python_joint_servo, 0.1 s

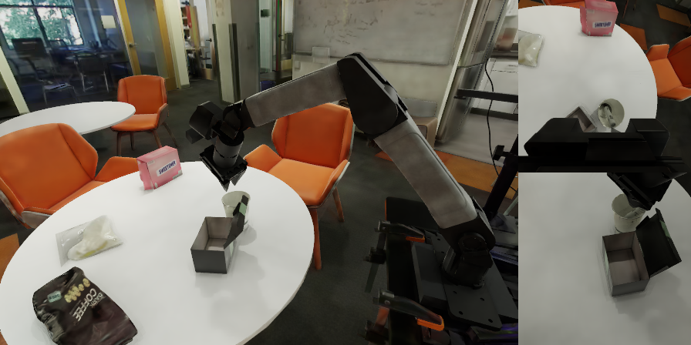R joints -5 133 110 -36 22 12, 525 -101 186, 44 -42 -79, -44 -87 21, 27. Camera 224 456 573, 31 -82 -49, -94 -35 -3
arm.servo_j([-0.086, 2.315, 1.920, -0.633, 0.387, 0.209])
arm.gripper.move(0.027)

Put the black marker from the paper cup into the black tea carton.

arm.servo_j([-0.182, 2.424, 2.069, -0.765, 0.164, 0.130])
